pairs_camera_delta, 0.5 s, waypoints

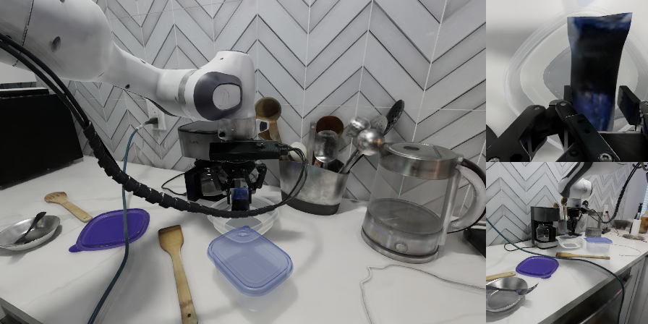R -10 96 616, 2 93 37, -100 3 -3, 50. Camera 400, -3 -93 -36

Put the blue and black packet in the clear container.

position x=+6 y=+10 z=+15 rotation rx=-0.4 ry=+0.6 rz=-1.2 grip=-40
